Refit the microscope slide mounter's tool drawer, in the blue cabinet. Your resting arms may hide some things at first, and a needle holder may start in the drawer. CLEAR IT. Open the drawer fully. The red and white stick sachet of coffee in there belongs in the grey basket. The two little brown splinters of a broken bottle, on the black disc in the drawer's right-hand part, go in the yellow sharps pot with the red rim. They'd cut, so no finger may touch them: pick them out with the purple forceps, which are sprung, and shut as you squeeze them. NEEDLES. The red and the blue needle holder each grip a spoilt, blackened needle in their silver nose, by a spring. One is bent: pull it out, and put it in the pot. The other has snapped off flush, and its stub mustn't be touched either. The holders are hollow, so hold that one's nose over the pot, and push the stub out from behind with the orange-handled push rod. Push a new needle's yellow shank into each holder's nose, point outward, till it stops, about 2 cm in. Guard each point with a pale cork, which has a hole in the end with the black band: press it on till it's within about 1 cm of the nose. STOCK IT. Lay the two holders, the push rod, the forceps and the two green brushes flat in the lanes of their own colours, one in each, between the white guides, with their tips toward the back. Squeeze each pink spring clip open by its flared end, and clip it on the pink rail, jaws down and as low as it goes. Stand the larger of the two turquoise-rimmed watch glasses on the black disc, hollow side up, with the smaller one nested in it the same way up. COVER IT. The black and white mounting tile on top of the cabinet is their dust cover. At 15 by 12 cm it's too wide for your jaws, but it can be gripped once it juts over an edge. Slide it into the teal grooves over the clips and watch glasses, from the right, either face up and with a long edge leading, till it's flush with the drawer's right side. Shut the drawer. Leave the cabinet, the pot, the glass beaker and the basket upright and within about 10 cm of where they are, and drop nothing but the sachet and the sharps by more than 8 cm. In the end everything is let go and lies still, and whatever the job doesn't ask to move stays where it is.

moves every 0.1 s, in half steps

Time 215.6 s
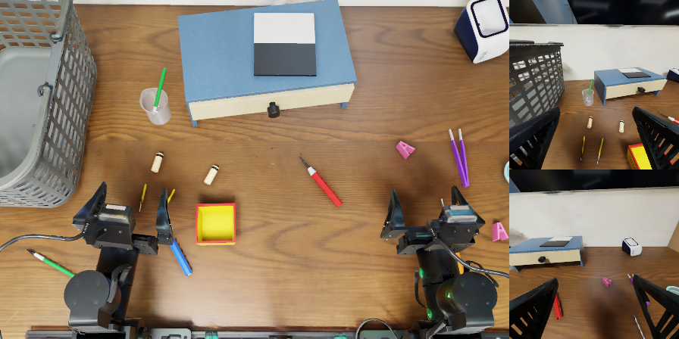C570 R570678304498506600600500502097 L454675306510507599599501490096

R505494497483502498500 L501492497477500499500
R512486493465504495500 L501486493454498500500
R518464492448506493500 L501454490436498501500
R524444493443506488500 L502422492435498502500
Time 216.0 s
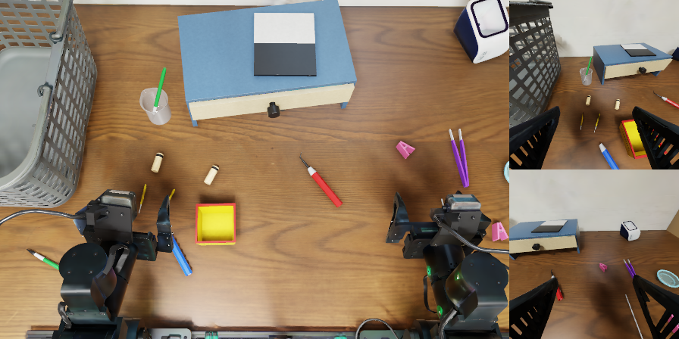C570 R572678302501533594600499499097 L454678303510543590599498490096

R523442496438504491500 L501418497431496504500
R524442498436502492500 L499424503430496507500
R524444502435500495500 L498428505430496510500
R522444506437498499500 L497430511429496512500
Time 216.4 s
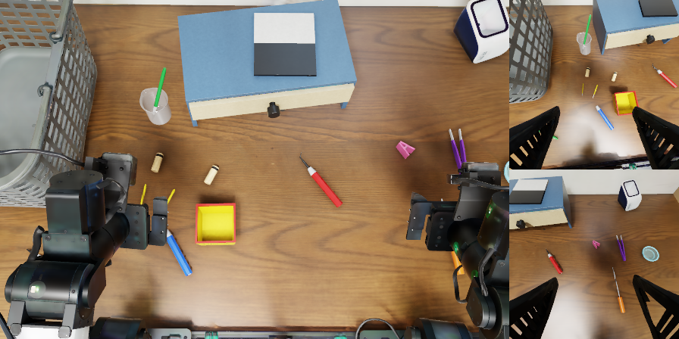C570 R577671300506571570600496496097 L455671300508583555600497491096

R522448511439496502500 L497436515443498513500
R522452511440496504500 L497444520457498513500
R519460514453496506500 L497460515482498508500
R516468516463496507500 L498468517
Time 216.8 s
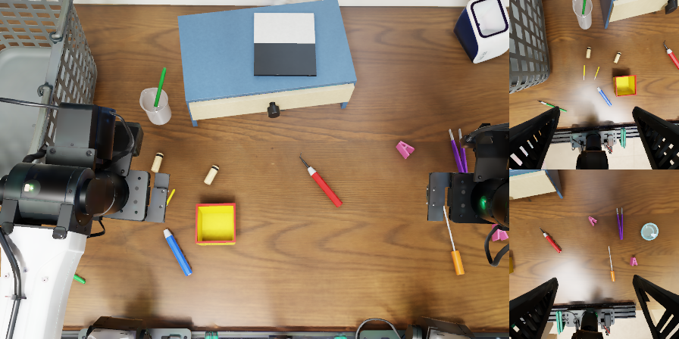C570 R580665300503593536600498496097 L455667301503596528600499492096

R509476511481496504500 L499476510506498503500
R504484511497494502500 L499478507506498503500
R500490504 L498478508505498502500
R499492503 L498480508505498502500
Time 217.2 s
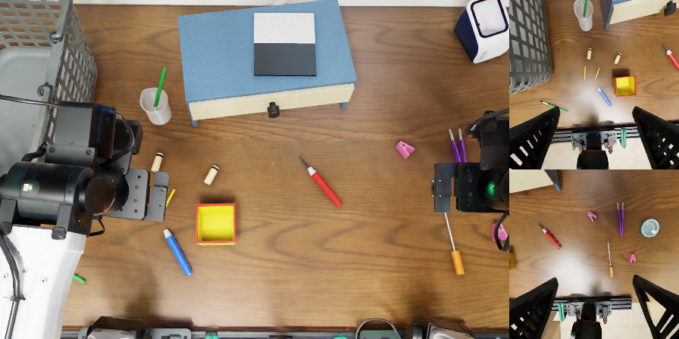C570 R581664301502595531600499497097 L455665302502595530600500492096

R499492503 L499486507
R499492503 L497494504
R499494503
hold
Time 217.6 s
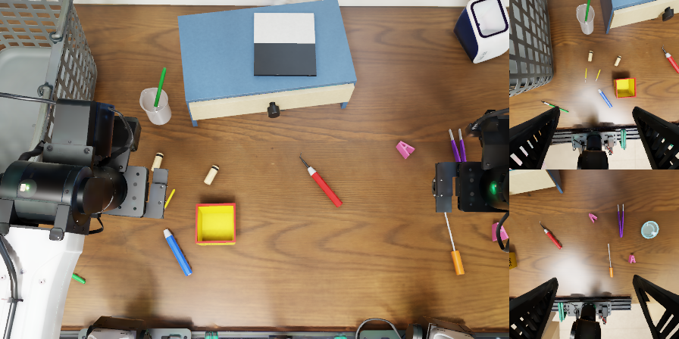C570 R581663302501595532600499499097 L454664302501595531600501492096

hold
hold
hold
hold
hold
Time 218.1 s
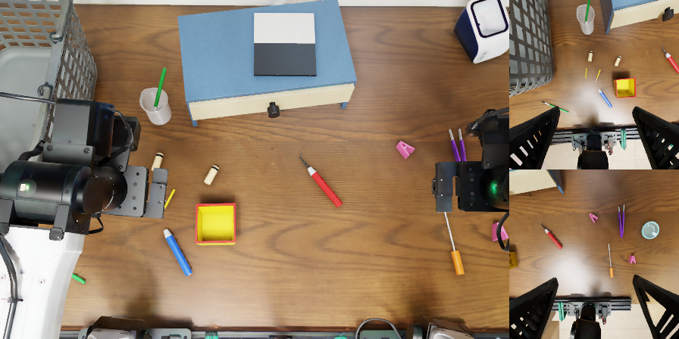C570 R581663302501595532600499499097 L454664303501595531600501492096

R487514519497494499460
R475526537493486499460
R449550561488474500463
R428566577486466496481
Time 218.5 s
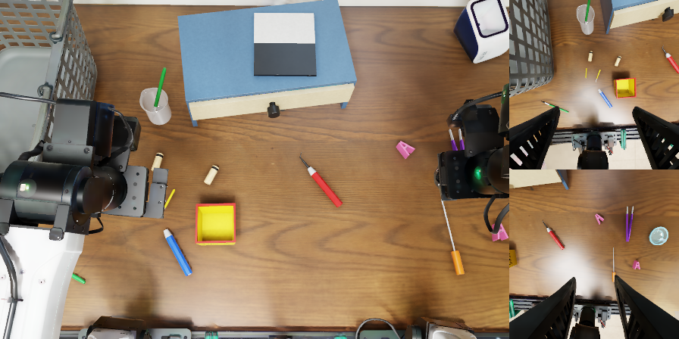C570 R576668309498596527600500508044 L454664303501595531600501492096

R410578573484462495491
R405584564484462493500
R401586553486462492500
R399586545488462491500
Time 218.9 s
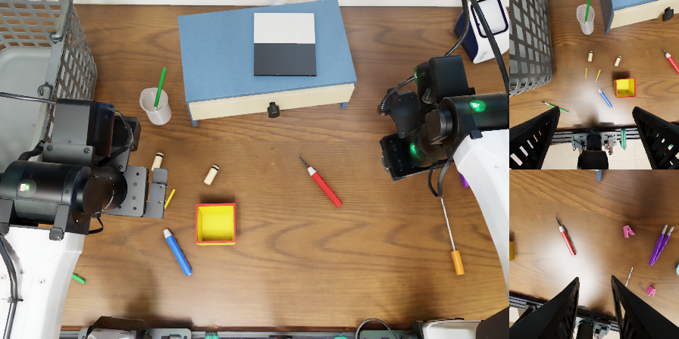C570 R559683320493598516595502531040 L454664303501595531600501492096

R398590530487464489500
R398592523489464488500
R407586511491466489500
R418580505493470488500
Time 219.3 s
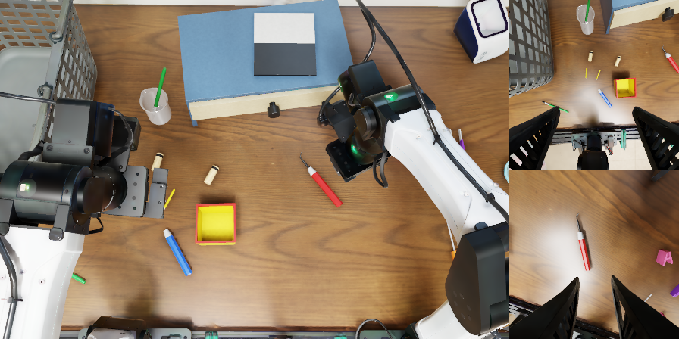C570 R542698323494600506587503549040 L454664303501595531600501493096

R439562498496476489500
R452548497499482489500
R475526500502490492500
R488514502503494494500
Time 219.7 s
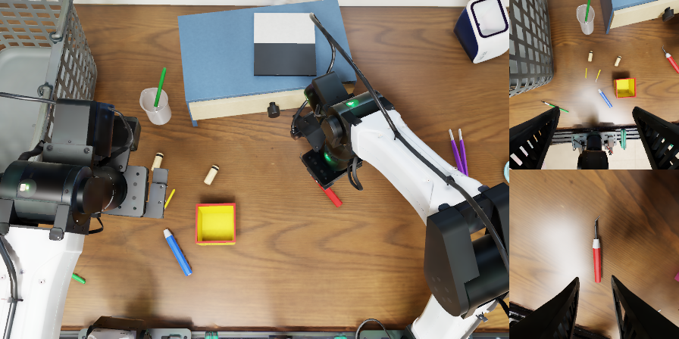C570 R535705322496600502583502556040 L454664302501595531600501493096

R497506504504496495500
R497506504504496495500
R497506504504498495500
R497506504503498494500
R497506499
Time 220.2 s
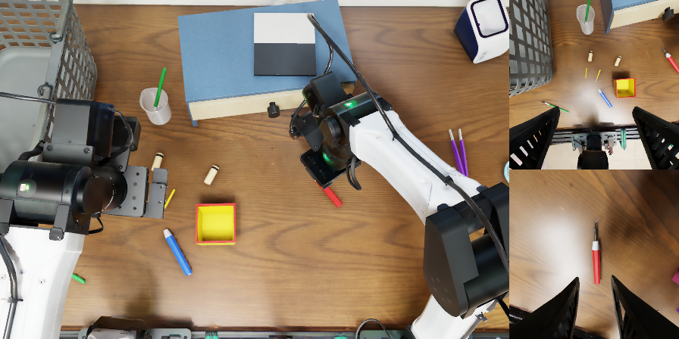C570 R535706323497600504582500557040 L454664302501595531600501493096

R499506498
hold
hold
hold
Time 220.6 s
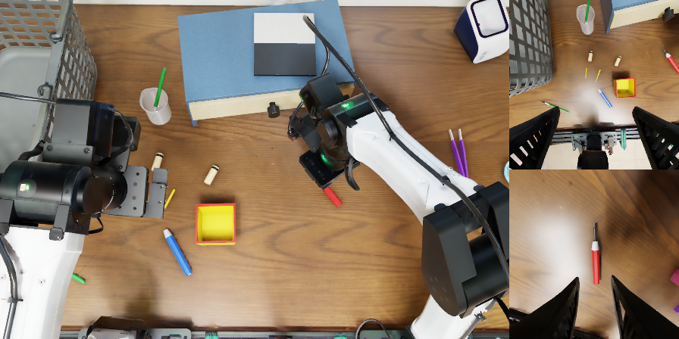C570 R535706323498600505581499558040 L454664302501595531600501493096

hold
hold
R500530500
R503560501
R509578491495500498500
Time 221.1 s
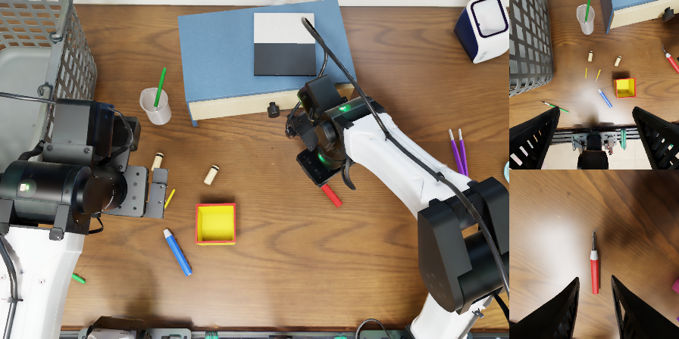C570 R534711325497600508581498558040 L454664302501595531600501493096

R514582481491498496500
R512560484493498499500
R510542485
R509532488
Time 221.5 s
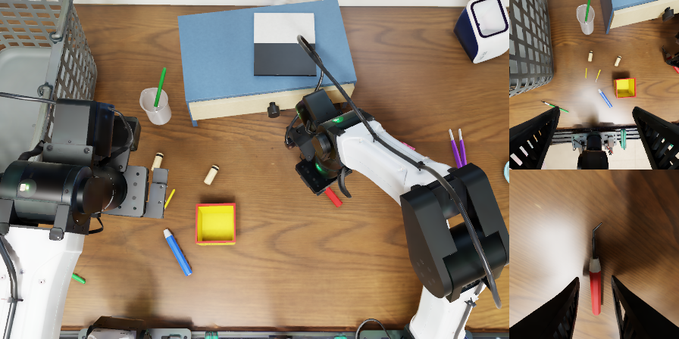C570 R534720324498600506581498558040 L454664302501595531600501493096

R508532489
R509524488
R510516485495498498500
R510514485495498498500
R510514485495500498500
R510514485495500498500
R510514485495500498500
R510514485495500498500
R510514485495500498500
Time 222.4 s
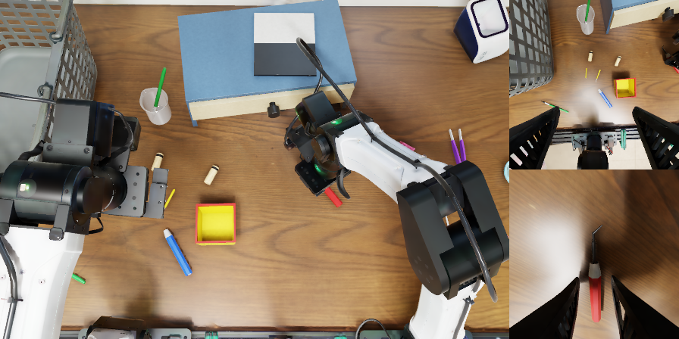C570 R534722325497600507581498558040 L454664302501595531600501493096

R510514485495500498460
R510514485495500498460
R510514485493500499485
R509514483493500499486
R509514483493498499486
R507514484495498498490
R506514483495498498490
R506514483495498498490
R509514483493498499490
R509514483493500499490
R509514483493498499490
R506514483493498499490
R506514483493498499490
R506514483493498499490
R506514483493498499490
R506514483493498499490
R506514483493498499490
R506514483493498499490
R506514483493498499490
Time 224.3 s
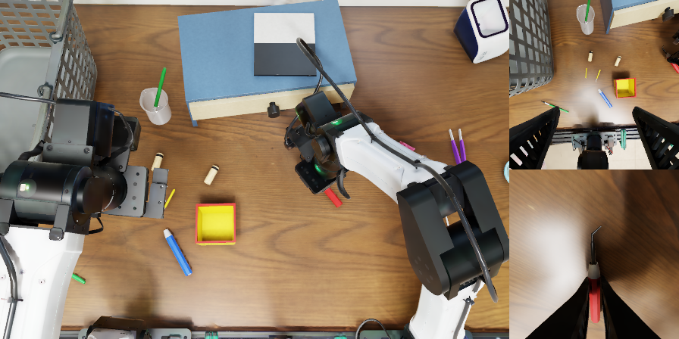C570 R534722325498600508581498558014 L454664302501595531600501493096

R496480481495502503490 L516522496494500481460
R488448479495504507490 L532544491487498464460
R442428475499518531490 L556568485476496438463
R389410482508530555490 L574584477469496416481
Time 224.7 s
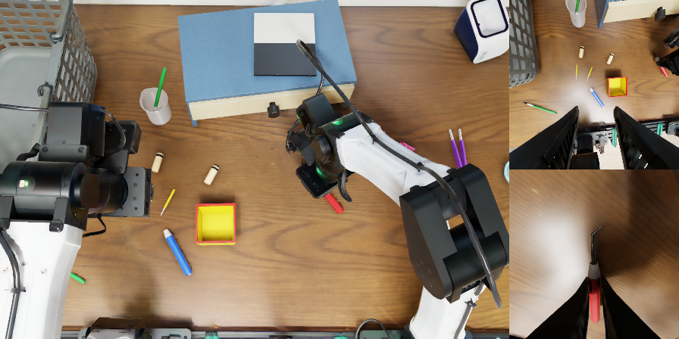C570 R532719322494600504584502555014 L457670302517595525599483496043

R349400472506538577490 L585572475472494401491
R342404451494540584490 L591552474477492394500
R351406427477536586490 L585522480486488393500
R360400414467532585490 L576504485490486393500
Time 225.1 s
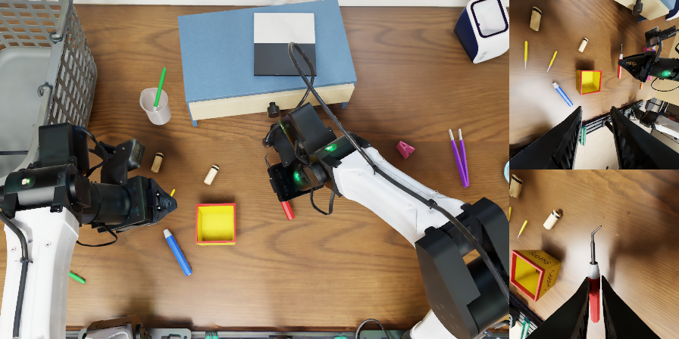C570 R510709316459590511585534541014 L466680299558579517579440510038

R374388401457522584490 L560490492497486408500
R382380392451516580490 L547482494501488424500
R402380387447506573490 L533480498504494450500
R420384382445498565490 L523484496503498469500
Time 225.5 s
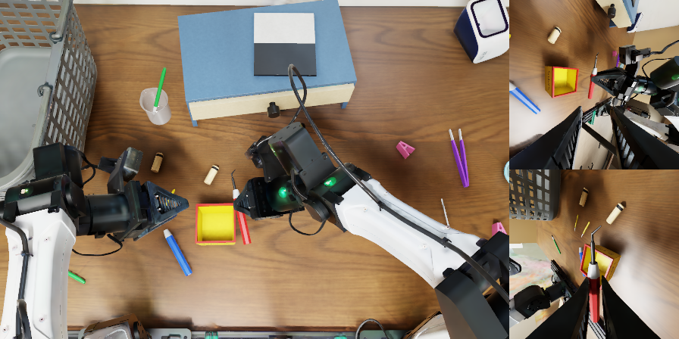C570 R493697303428570502568569525014 L472678299579557521555418516038

R445400398450494551490 L514492497503500480500
R461412414458492540490 L509500495502500487500
R478434444471494526490 L506504494501500490500
R488448463483494519490 L506506494501500493500
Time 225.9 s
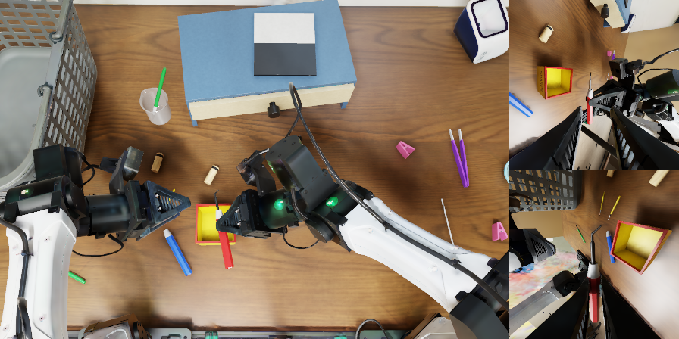C570 R487689293418557489556582511014 L473677298582553522551415515038

R494458478493494513490 L504504495
R496462484497494511490
R495462487501494511490
R495462487501496511490
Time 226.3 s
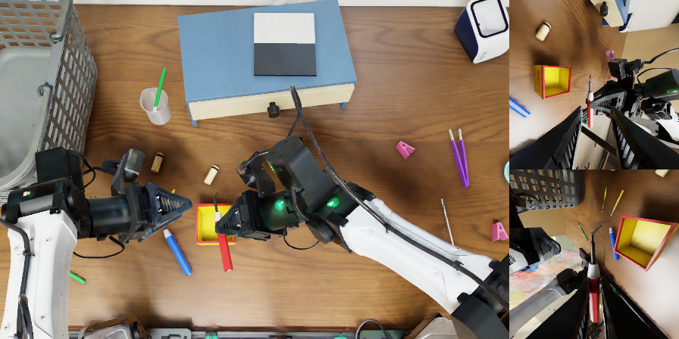C570 R487688291417554487554584509014 L473678298583552522549414515038

R496468489502496508490
R498480492501498506490
R499492498
hold
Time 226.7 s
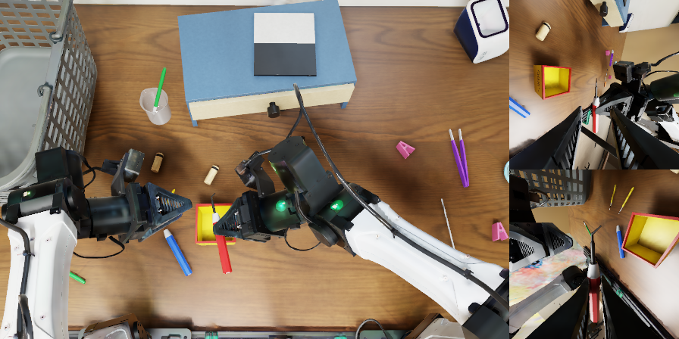C570 R487684290416552486551586510014 L473678298583552522549414515038

hold
hold
L512510500
L525518500
L535522497493498499500
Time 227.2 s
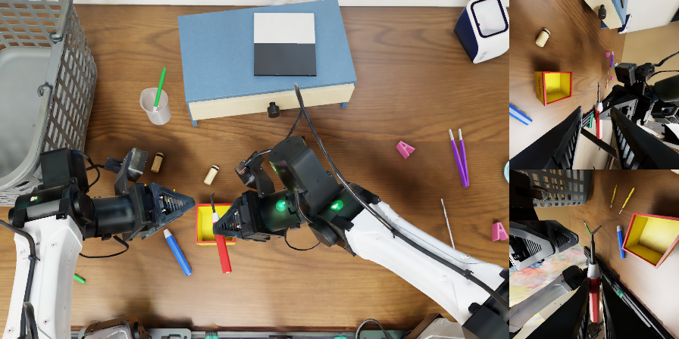C570 R487684290415551486550586510014 L475680299582551524551414510038

L538520495485496497500
L537522497482494496500
L536522498480492497500
L530520497481492499500
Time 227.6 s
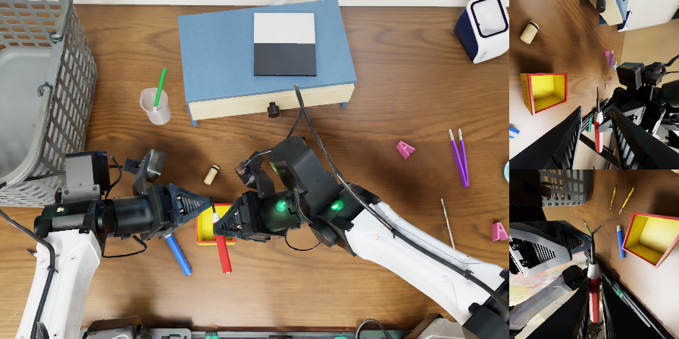C570 R487684290415551486550586510014 L481683300583550523549413510038

L524518498482492501500
L521518500485494502500
L519518501485494502500
L512512500487494501500
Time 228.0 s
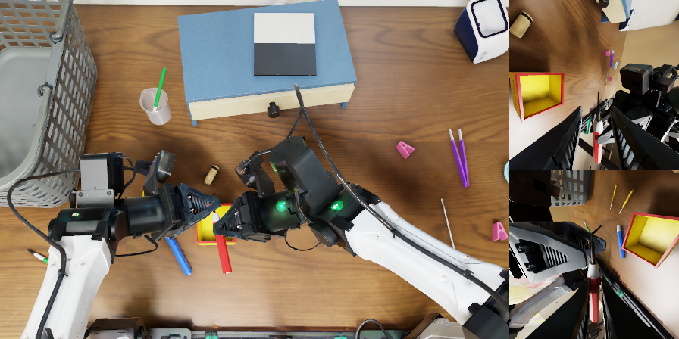C570 R487684290415551486550586510014 L484685300584550522548414513038

L507508501488494500500
L503504501492496502500
L502504499492498502500
L502504499495498503500
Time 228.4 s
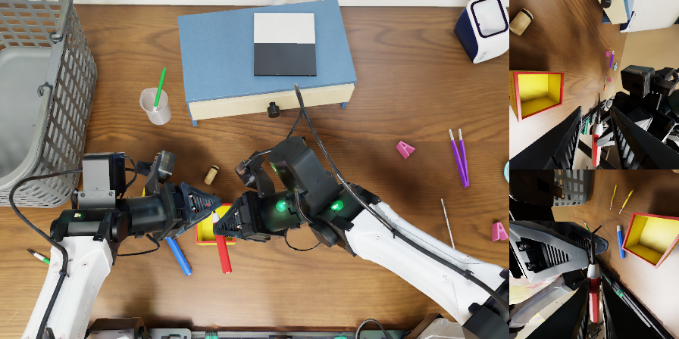C570 R487684290415551486550586510014 L484685301584550523548413516038

L502504499495498503500
L502504499495498503500
hold
hold
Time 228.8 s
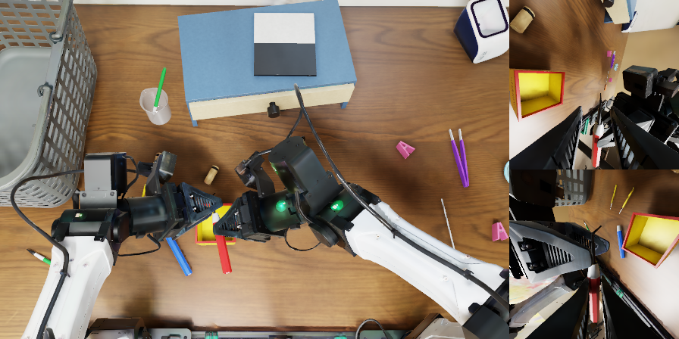C570 R487684290415551486550586510014 L485686301583551522548414518038

hold
hold
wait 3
L503494501
L504490503
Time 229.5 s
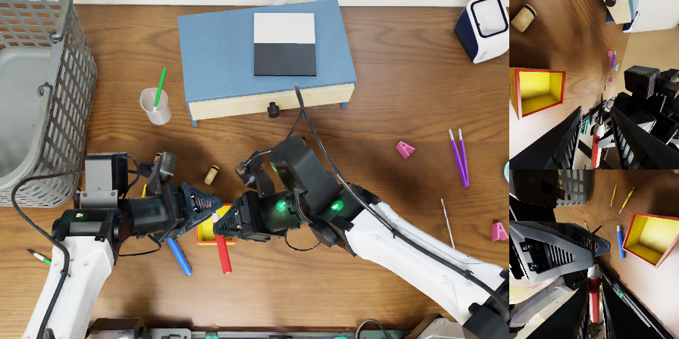C570 R487684290415552487551586510014 L485686300583552522549415519038

L504490503
L502490503
L500490504
L498490505
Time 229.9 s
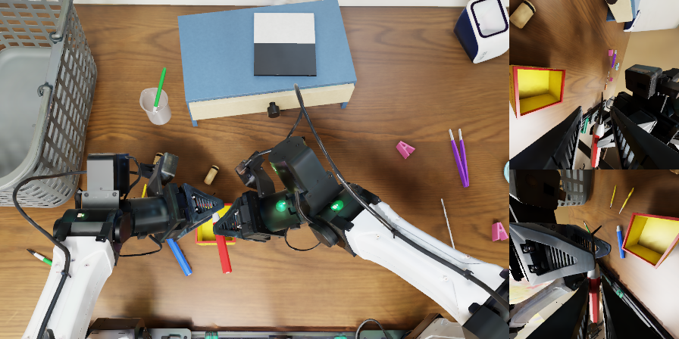C570 R487684290415552487551586510014 L485686300583552521549415520038

L498490505
L498490505
L499490507
L499490507
L500492504
L499496503
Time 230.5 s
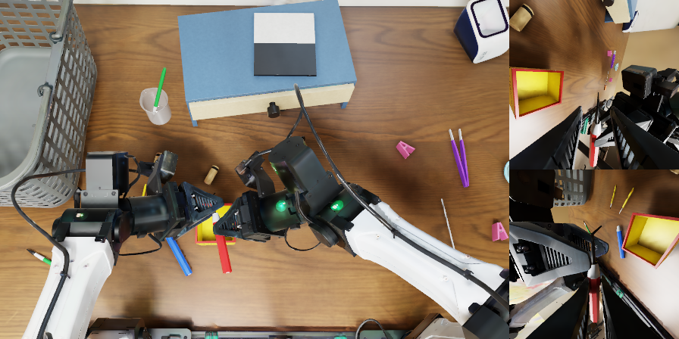C570 R487684290415552487551586510014 L485685301583552522549415518038

hold
L498500501500500500495
L500500500500500500495
L500500500500502500491
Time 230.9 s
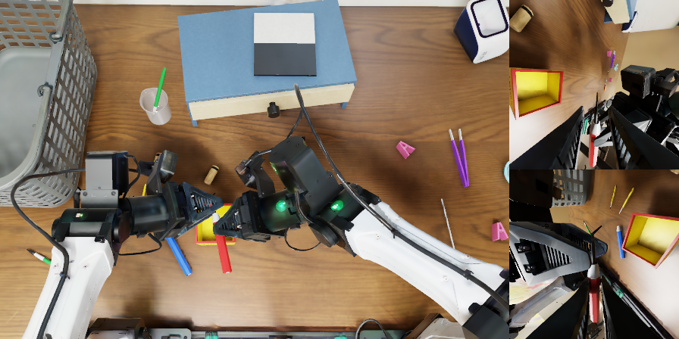C570 R487684290415552487551586510014 L485685301583552522549415518032

L500502500500502500491
L500502500500500500491
L502504499500502500491
L502504499500500500491
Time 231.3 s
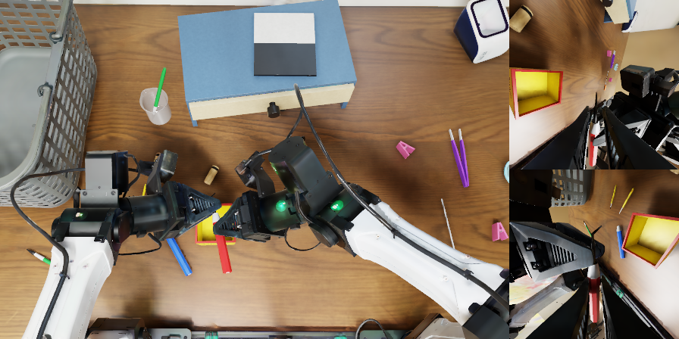C570 R487684290415552487551586510014 L485684301583552522549415518018

L500504500500500500491
L500504500500500500493
L500504500500500500494
L502502499499500498495
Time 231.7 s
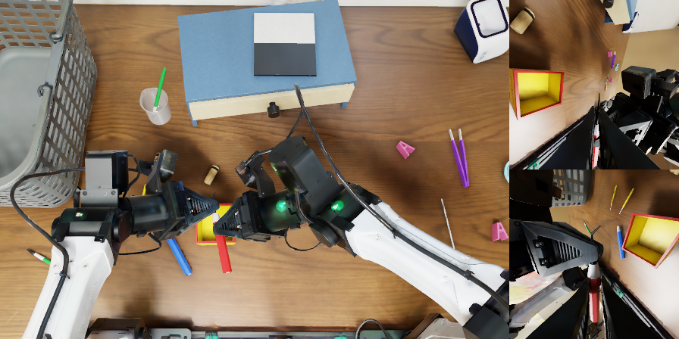C570 R487684290415552487551586511014 L485685301582552523549415518005

L501500497499502498495
hold
L503500496
L503498496
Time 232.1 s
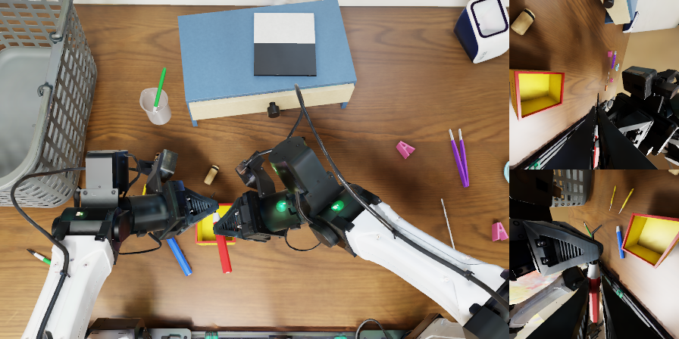C570 R487684290415552487551586511014 L485685301582553522550415517004

L503498496
L502498499
L499500503500500500497
R500502496497498499490 L498498505
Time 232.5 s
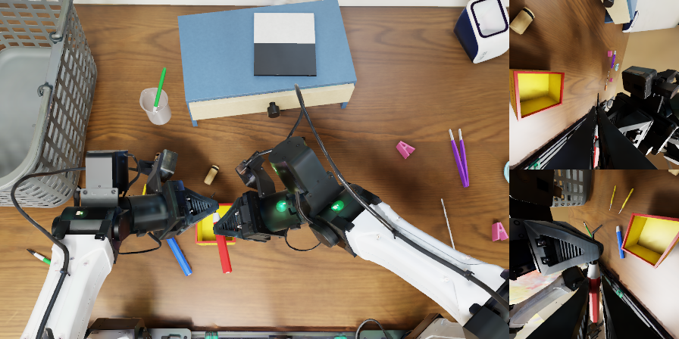C570 R487684290415552487551586510014 L485685301583552522549415518004

R500502491 L496498509504498503497
R500502488495496498490 L495496512505498504497
R501504486495494498490 L493496513507498505497
R502504483493494499490 L493496516507496505497
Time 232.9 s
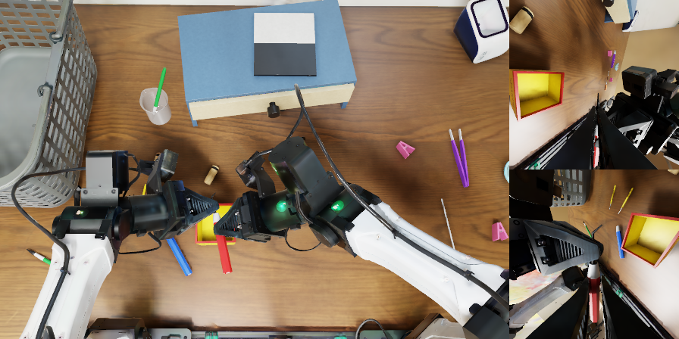C570 R487684290416552487551585510014 L485685301583552522549415517004

R502504478493494499490 L492496518508496507497
R502504476490492499490 L493496520508496507497
R503504473490492499490 L492494523510496506497
R504504470490492499490 L490494526510496506497
R504504470490492499490 L490494526511496508497
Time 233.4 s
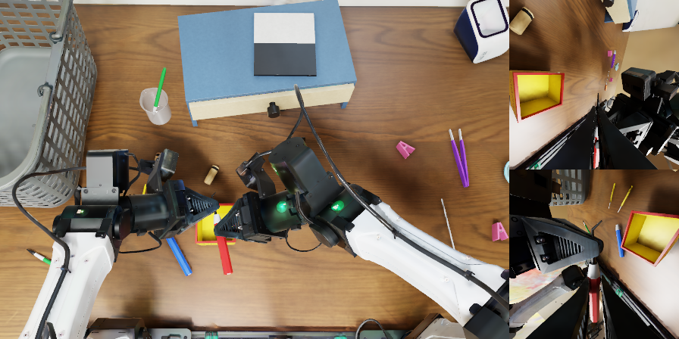C570 R487685290416552486551585510014 L485686301583552521549414517004

R503504469491492500490 L488492527511494508497
R503502469493492499490 L487492530511494508497
R503504469491492500490 L487492530509494509497
R503504469491492500490 L487492530509494509497
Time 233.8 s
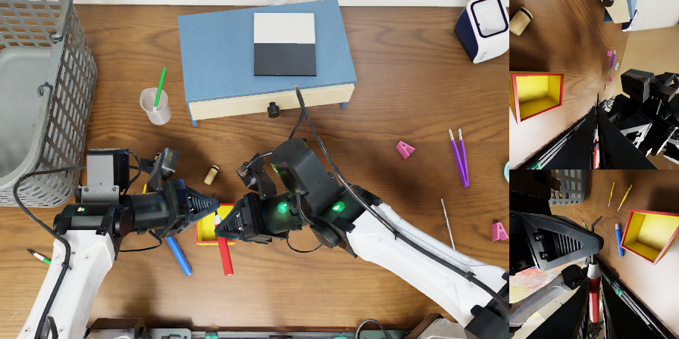C570 R487685289416552486551585509014 L485686302583551521549414517004

R503504469493492499490 L486492528511494508497
R501502469493492499490 L485492527511494508497
R501504477493494499490 L488492523509494509497
R501502481495496498490 L490494519508496507497
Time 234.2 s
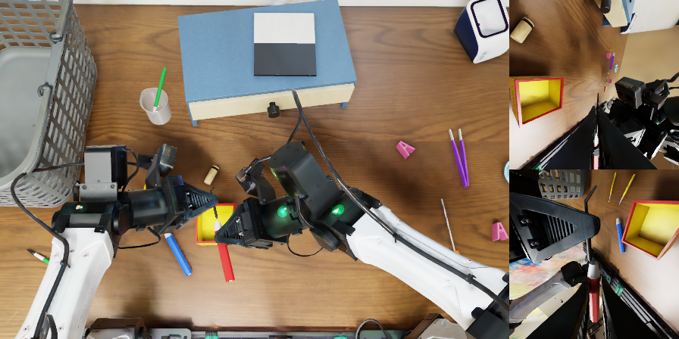C570 R488685287416552483551585509014 L485685304583551523549414515004

R502500487 L490498515506496506497
R501498493 L493502508503496505497
L496502505
hold
